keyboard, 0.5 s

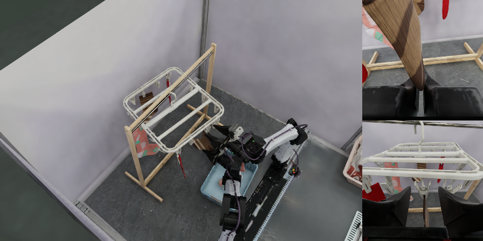R 133 1101 694, -73 -23 64, 67 -5 74, 54. L 122 1347 732, -74 -5 67, 67 6 74, 4. Camera 1563, 0 83 56, 100 0 0

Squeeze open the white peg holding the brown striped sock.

L> a2 f1 s8 x4
